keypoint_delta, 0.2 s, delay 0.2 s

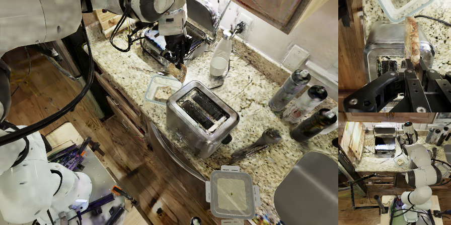R 38 558 501, 16 98 -14, 74 -2 67, 12. Camera 872, 0 88 48, 100 0 0

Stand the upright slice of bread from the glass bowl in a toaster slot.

R547504465502497497495499491
